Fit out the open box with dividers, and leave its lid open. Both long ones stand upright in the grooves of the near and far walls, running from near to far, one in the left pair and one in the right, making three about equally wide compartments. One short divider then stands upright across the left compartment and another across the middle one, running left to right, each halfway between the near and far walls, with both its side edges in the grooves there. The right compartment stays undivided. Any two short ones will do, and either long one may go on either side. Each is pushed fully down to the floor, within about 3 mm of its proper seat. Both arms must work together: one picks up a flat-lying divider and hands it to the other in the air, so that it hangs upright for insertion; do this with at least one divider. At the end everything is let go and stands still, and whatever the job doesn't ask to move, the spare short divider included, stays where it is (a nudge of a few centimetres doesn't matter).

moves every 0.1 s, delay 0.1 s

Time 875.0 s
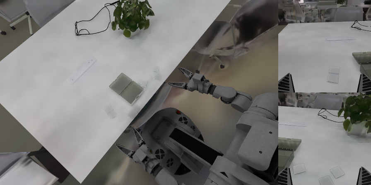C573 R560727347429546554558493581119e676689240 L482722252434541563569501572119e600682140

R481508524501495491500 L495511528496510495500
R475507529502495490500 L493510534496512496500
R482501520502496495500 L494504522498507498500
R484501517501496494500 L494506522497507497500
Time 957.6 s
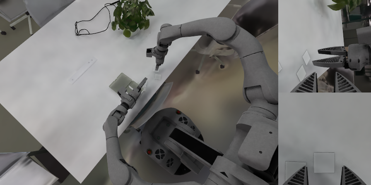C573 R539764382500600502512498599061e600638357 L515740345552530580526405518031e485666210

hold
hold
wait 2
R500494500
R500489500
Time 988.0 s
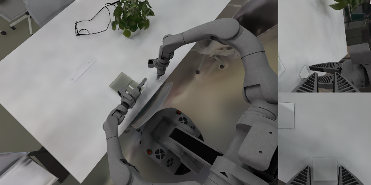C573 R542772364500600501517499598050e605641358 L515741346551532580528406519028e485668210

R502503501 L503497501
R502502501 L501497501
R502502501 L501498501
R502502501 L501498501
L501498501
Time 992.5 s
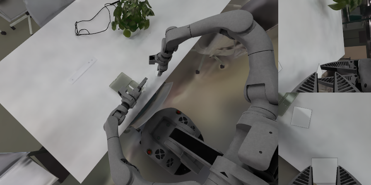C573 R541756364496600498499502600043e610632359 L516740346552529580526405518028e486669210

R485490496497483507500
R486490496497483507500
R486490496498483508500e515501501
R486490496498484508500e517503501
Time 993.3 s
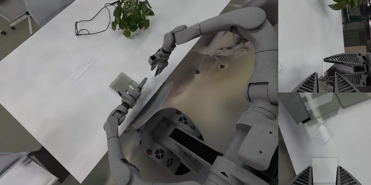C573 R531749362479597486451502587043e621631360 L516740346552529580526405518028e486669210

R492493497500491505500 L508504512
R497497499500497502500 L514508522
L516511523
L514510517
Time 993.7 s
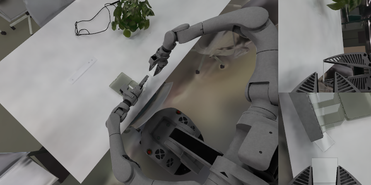C573 R528747361475595483442499581043e623631360 L519741352552529581525405518028e487670214

L511508513
L509508510
L507508509
L506508507
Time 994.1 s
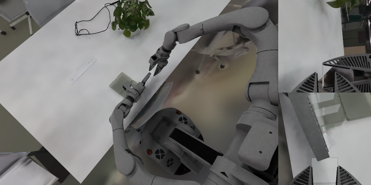C573 R528747361475595483442499581043e623631360 L523743357552529581525405518028e490672220

L505506505
L504504504
L503505504
L503505503
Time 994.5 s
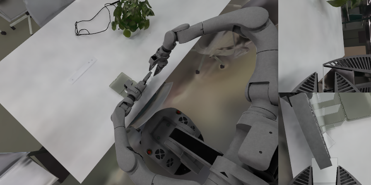C573 R528747361475595483442499581043e623631360 L525744360552529581525405518028e491673223

L503504503
L502504503
L502503502
hold
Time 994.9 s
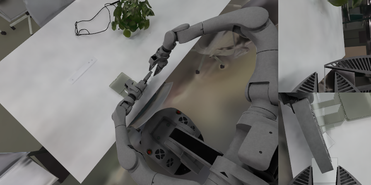C573 R528747361475595483442499581043e624631360 L526745361552529581525405518028e492673225

hold
L500502499
L500502499
hold
hold
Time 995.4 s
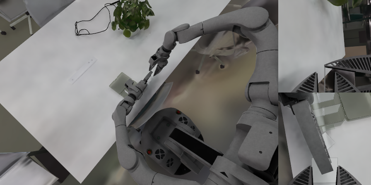C573 R528747361475595483442499581043e624631360 L526746361552529580525405518028e492673225

hold
L499501500500500500495
L499501500500500500495
L500500500500500500494
L501499500500500500494
L501499500500500500494
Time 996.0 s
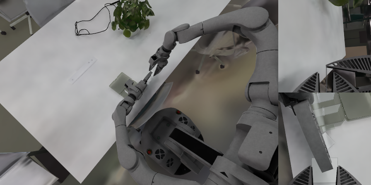C573 R528747361475595483442499581043e624631360 L526746361552529580526405518021e492673225

L499500500500500500494
L499500500500500500494
L500499500500500500495
L501499500500500499495
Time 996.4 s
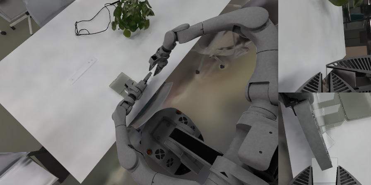C573 R528747361475595483442499581043e624631360 L526746361552530580526405518011e492673225

L500499500500500500495
L500500500500500500495
hold
hold
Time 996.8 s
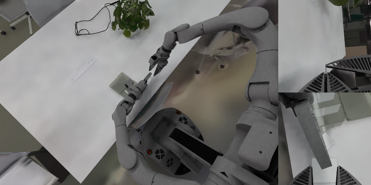C573 R528747361475595483442499581043e624631360 L526746361552530580526405518001e492673225

hold
hold
R499500501500500500519
R499500501500500500519
R500500499500500500512
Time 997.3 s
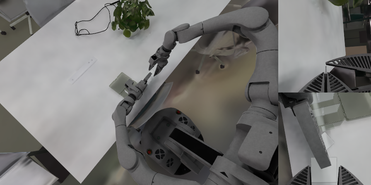C573 R528747361475595483442499581054e624631360 L526746361552530580526405518001e492673225

hold
hold
hold
hold
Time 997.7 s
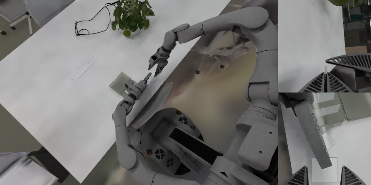C573 R528747361475595483442499581060e624631360 L526746361552530580526405518001e492673225

R502492502
R503485503
R504484504
R504487504
R504490503
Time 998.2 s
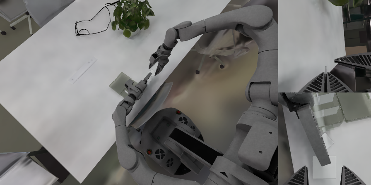C573 R529742362475595483442499581060e625629360 L526746361552530580526405518001e492673225

R503492502
R503493501
R503494501
R503495501
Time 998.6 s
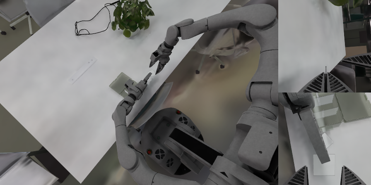C573 R530739362474595483442499581060e627628360 L526746361552530580526405518001e492673225

R503495502
R503495501
R502497501
R502499501
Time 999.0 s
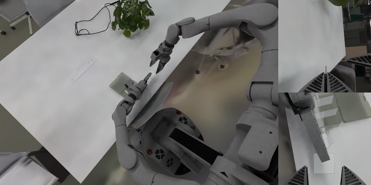C573 R530737363474595483442499581060e627627359 L526746361552530580526405518001e492673225

R502500500
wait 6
R506495507 L495500496499502507500
R512489513 L490500492499505515500
R514490520 L484498490499506519500
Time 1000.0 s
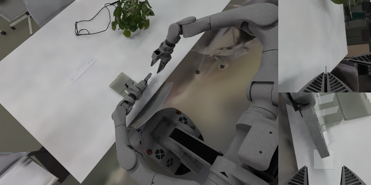C573 R533736364476595483441499581060e629627359 L526746360552533579532407518001e491671224

R516494524 L483498490499506519500
R509497516 L483498490499507519500
R501497506 L483499490499507519500
R498499501 L484498490499508519500
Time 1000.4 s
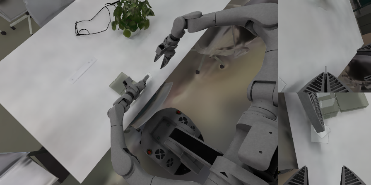C573 R538734371475595483442499581060e633627359 L521746356548548573557419516001e486664221

L486499488498509518500
L486499489498510517500
L486499489497510517500
L487497489497510517500
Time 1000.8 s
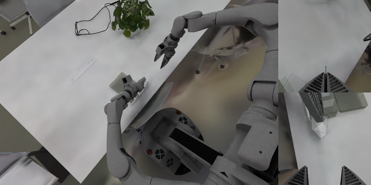C573 R538734371475595483442499581060e633627359 L515747351544561566576436509001e484656221

L488497490498511517500e498483504
L487498489497512516500e500483507
L490497489497512514500
L489497490497513514500
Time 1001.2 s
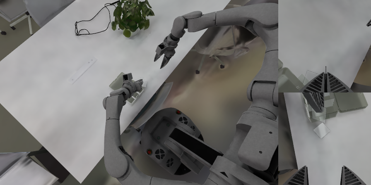C573 R538734371475595483442499581060e633627359 L509747346537573557590456498001e483648223

L489497490496513515500
L488495491496513514500
L488496490496514514500
L487496491496514513500
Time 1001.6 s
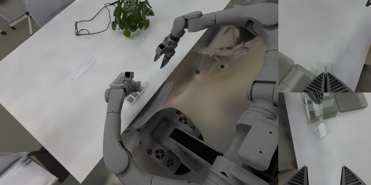C573 R538734371475595483442499581060e633627359 L505748341531583546595474483001e485640229

L487496491495514513500
L487496491495515512500
L487495491495515512500
L487494494495515511500
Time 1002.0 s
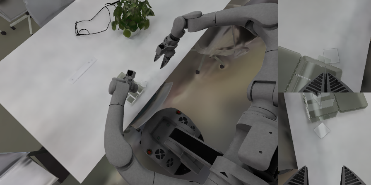C573 R538734371475595483442499581060e633627359 L500748336524591533593488465001e488632235

L488494494495515511500
L488495494495516510500e513488516
L489495494495516509500
L494498497497509505500
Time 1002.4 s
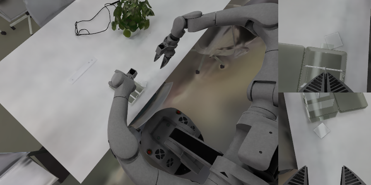C573 R538734371475595483442499581060e633627359 L494747331516597520584497446001e493626242

L498502501499505503500
L497507499499504502500
L498508499499503502500
L499507499
